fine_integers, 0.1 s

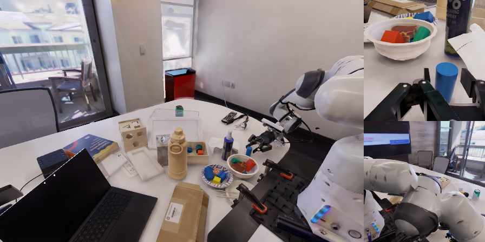R 376 -315 50, 22 94 -27, 97 -22 1, 46. Camera 44 530 667, 65 -60 -48, -67 -74 1
37572,-31489,5035,-15893,-12723,-12156,4578

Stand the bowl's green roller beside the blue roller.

37159,-31892,8582,-16653,-12761,-12001,3477
